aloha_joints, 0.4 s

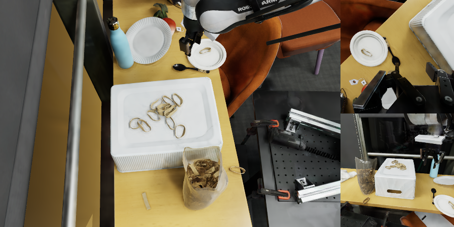R joints -32 28 6 -95 -4 123 7, 607 -300 229, -1 0 -100, 51 86 0, 60. Camera 640 332 985, 4 -44 -90, -100 -6 -1
[-0.554, 0.497, 0.113, -1.651, -0.069, 2.149, 0.120, 0.67]

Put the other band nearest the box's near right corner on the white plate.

[-0.428, 0.465, 0.149, -1.698, -0.082, 2.163, -0.283, 0.67]
